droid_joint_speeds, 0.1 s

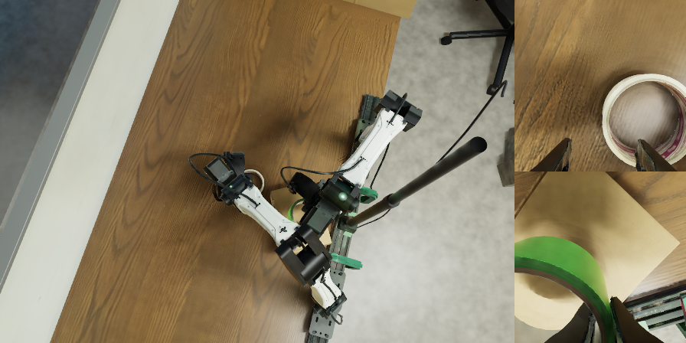R joints 69 90 78 -77 12 87, 130 -3 170, 19 -7 -98, -31 -95 1, 10. L joints -32 118 89 -45 13 38, 365 -20 77, 11 -32 -94, -95 -31 -1, 43. Camera 231 225 1322, 6 -23 -97, -96 -27 0

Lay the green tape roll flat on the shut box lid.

[0.02, 0.00, -0.21, 0.07, 0.02, 0.07, 1.00, -0.01, 0.14, -0.09, 0.15, 0.00, -0.01, 0.52]
